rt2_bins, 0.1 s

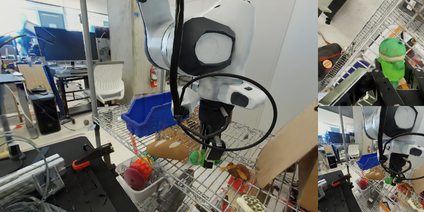R 534 -56 85, 0 0 -100, 67 74 0, 36. Camera 226 -239 352, 58 74 -35, 80 -60 4

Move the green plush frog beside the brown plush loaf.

0 137 139 124 128 128 149 255
